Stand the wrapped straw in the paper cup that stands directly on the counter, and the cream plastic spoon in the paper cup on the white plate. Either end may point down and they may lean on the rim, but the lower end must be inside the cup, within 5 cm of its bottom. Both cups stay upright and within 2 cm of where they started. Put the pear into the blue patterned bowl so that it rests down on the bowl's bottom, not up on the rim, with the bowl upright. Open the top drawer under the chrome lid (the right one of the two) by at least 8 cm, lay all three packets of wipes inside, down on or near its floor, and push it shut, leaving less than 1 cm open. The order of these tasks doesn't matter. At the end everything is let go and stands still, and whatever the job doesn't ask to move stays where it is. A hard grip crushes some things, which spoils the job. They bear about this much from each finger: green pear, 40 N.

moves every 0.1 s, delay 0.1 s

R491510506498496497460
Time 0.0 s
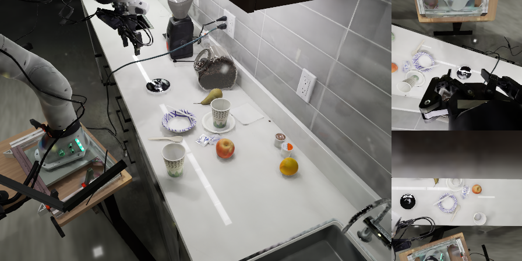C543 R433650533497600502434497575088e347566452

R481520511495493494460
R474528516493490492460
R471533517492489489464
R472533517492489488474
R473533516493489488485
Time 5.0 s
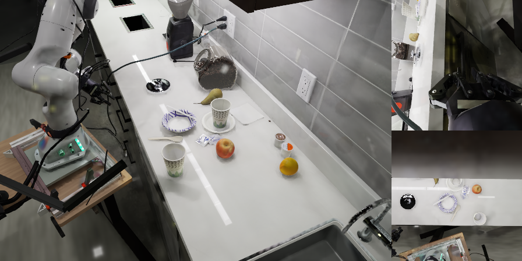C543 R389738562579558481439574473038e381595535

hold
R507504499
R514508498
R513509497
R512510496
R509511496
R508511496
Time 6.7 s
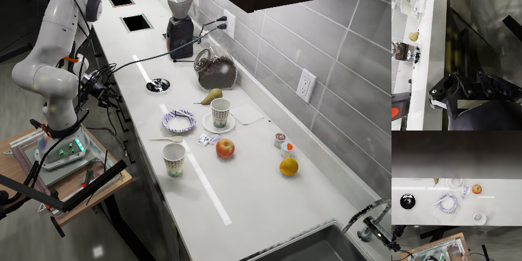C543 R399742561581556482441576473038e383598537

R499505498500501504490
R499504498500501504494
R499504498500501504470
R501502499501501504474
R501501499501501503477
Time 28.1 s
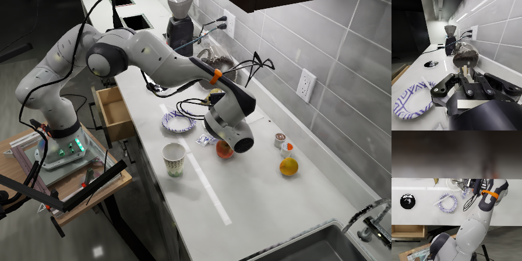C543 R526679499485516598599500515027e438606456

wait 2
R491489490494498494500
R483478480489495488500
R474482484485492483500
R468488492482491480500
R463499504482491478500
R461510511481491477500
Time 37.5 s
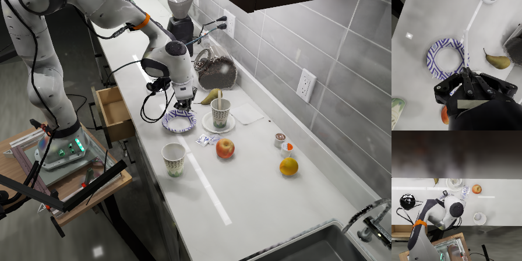C543 R492695496511597523561475575008e390565474

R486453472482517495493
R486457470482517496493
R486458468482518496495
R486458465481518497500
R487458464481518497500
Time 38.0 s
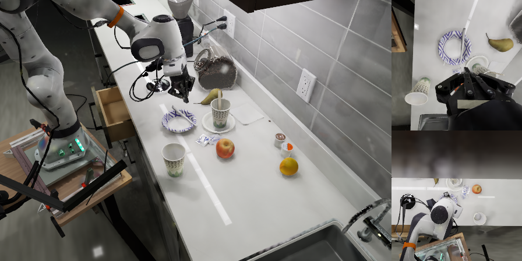C543 R491679486520598498573487567000e375562470

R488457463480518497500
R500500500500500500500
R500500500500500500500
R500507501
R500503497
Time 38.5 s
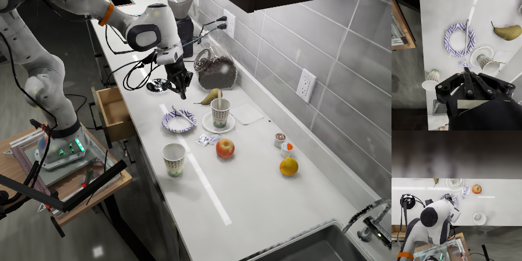C543 R489671482522596485578492562000e368561469

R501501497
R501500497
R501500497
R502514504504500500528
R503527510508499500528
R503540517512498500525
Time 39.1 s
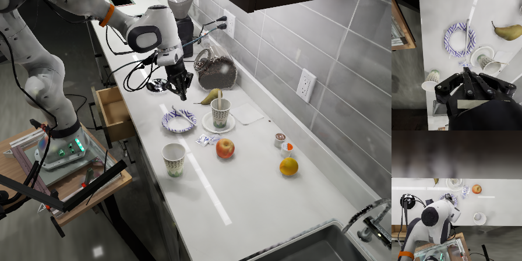C543 R489673482522597487578491562009e369561469

R503547520515497501515
R503546520515496501505
R503541517514496501500
R503534514512497501500
R503527511509497500500
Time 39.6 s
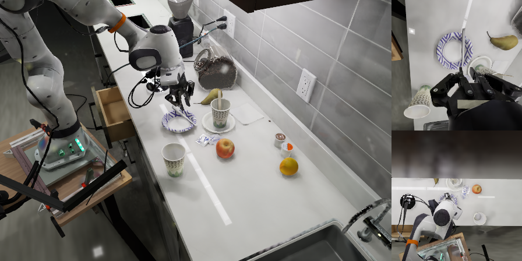C543 R490689488521598505576480562029e379562470

R503522509506498500500
R502517507505498500500
R501514506504498500500
R501512506504498500500
R501511505503499500500
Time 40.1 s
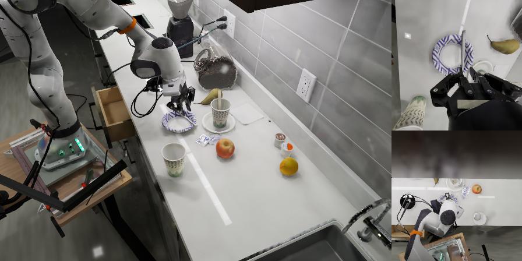C543 R491696490521597513575475561029e386563472

R501510505503499500500
R501510505
R501508505
R502505505
R502503505
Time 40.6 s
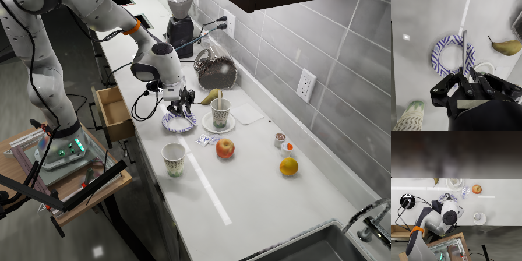C543 R491700491521597516575474561029e388564474

R502501505
R502500505
R502500504
R502500503
R502500502
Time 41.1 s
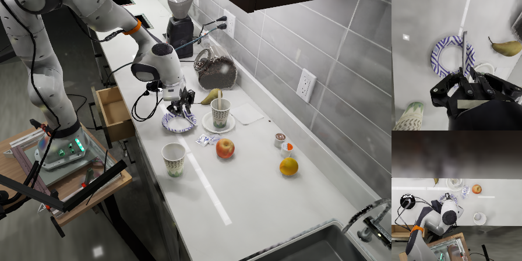C543 R490700491521596516574474561029e389564474

R502500501
R502500500
hold
hold
hold
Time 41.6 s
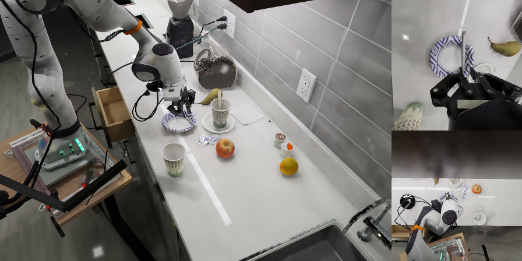C543 R491700492521596516574473561029e389564474

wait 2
R500507501501500500500
R500512501
R501515501
R501515501
R502514501
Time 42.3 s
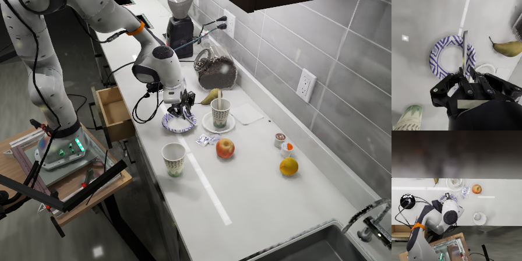C543 R491703492521596517575473561029e391565475

R502512502
R502508502
R502507503
R501508503
R501507503
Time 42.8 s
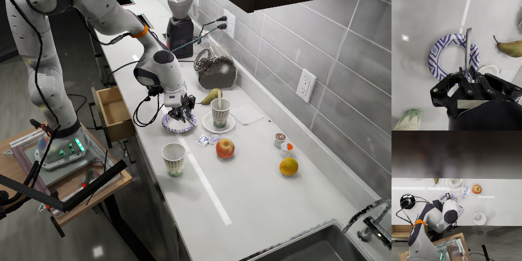C543 R491707491521596517575473561029e395566477

R501506502
R501503502
R501501502
R501500502
R501500502
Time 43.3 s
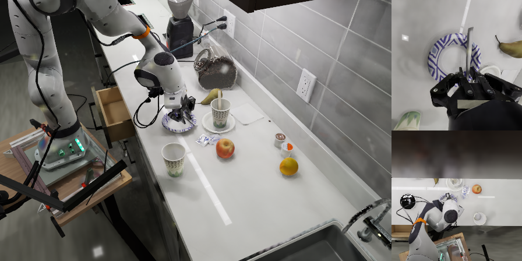C543 R491709492521596517574473561029e396567477

R501500501501500499472
R500500500501500500472
R500500498500500500476
R500500498500500500486
R500500499500500500491
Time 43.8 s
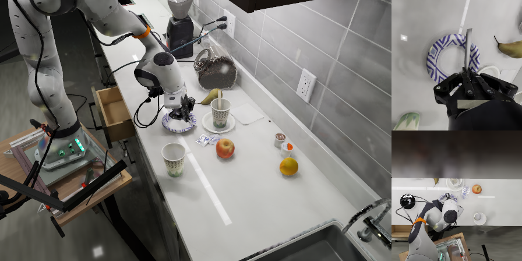C543 R491709492521596518574472561010e396567477

R500500500500500500491
R500500500500500500491
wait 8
R500486499496503500491
R500478498493505500491
R499463498490508500491
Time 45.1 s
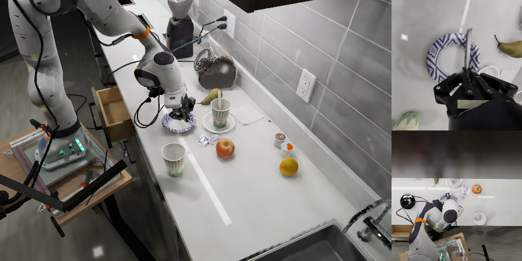C543 R492708491521597515574474561010e396567477

R495460499491509500491
R489456493489512501491
R485453486486514501491
R484452477483517501491
R485451471481518501491
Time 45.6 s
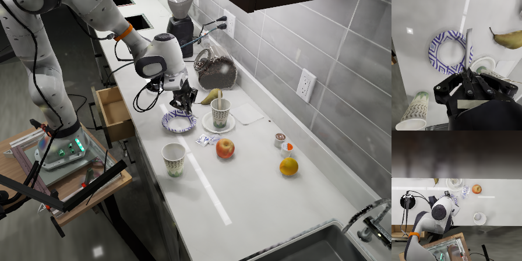C543 R493695490523597497580483557010e387564473

R487452466480519501491
R489454464479519500491
R490455463479518500491
R490456463478518499491
R491455462478518499491
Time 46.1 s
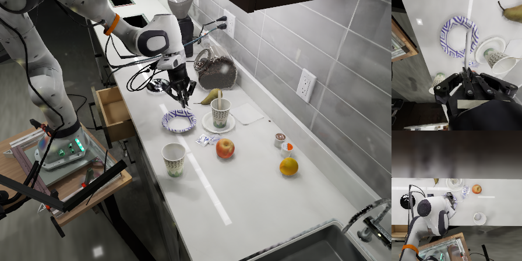C543 R490679479518593470590496543010e377562470

R491455462478518499491
R492457460477518499491
R492458458477518498491
R492462455476519498491
R492466453476519498491
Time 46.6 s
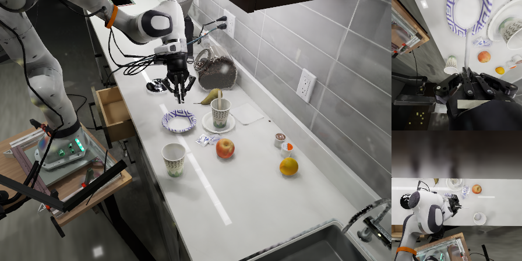C543 R487665466509582443597505524009e376562471

R493473451476519499491
R494478450476518499491
R495482449476518499491
R495484449476518498491
R495485449476517498491
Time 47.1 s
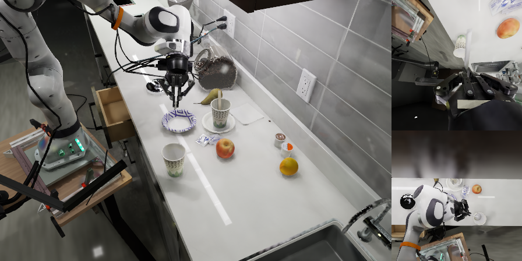C543 R483657449495563423600509501009e381563473

R495486449476517498491
R494485448476517498491
R494485448476517498491
R495485448476517498491
R495484448476517498491
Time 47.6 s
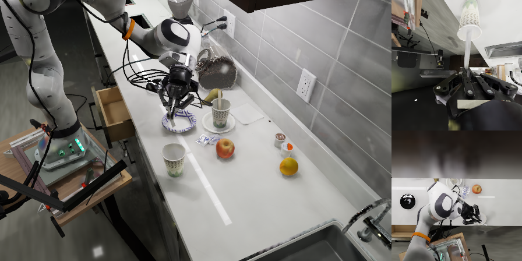C543 R479654431478541411598506479009e392565475

R498486461481512498491
R500488474486508498491
R502495487491505498491
R502501494494503498491
R502515497495502498491
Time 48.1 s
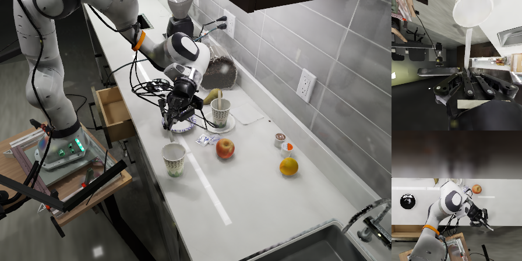C543 R478654420467527409594503467009e401569476

R501527498495502498491
R502537499496501498491
R503543500497501498491
R502542500498501497491
R502536500498501497491
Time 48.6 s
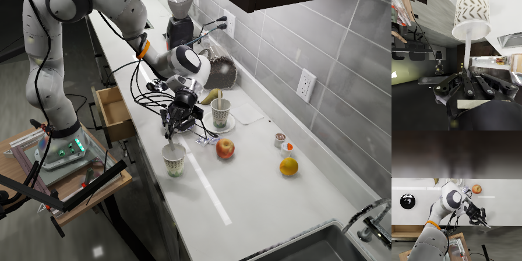C543 R478666420467524409594503467009e408573478

R502529499499502497491
R502519499499502497491
R503514499499502496491
R503511498499502496491
R502509498499502496491
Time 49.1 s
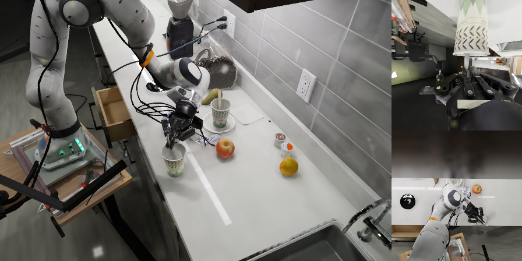C543 R478677421467523409594503467009e415577479

R502508498499501496491
R502508498499501497491
R502507498499501497491
R502507498499502497491
R502505498499502496491
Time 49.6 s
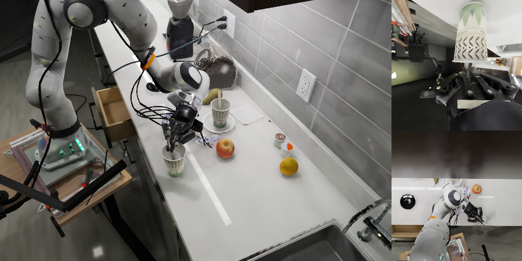C543 R478681421467523408594503467009e417579480

R502502498499502496491
R502500497499501496491
R502498497499501497491
R502497497499501497491
R502497498499501497516
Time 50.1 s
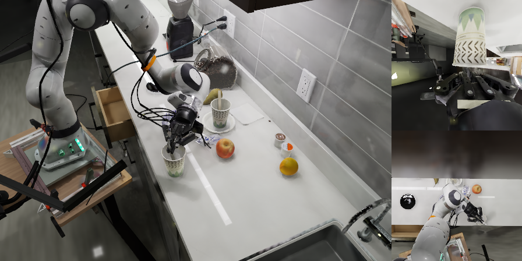C543 R478683421467523409594502466009e418580480

R501498499500501498516
R500499501500500499515
R500499502500500500506
R499499502
hold
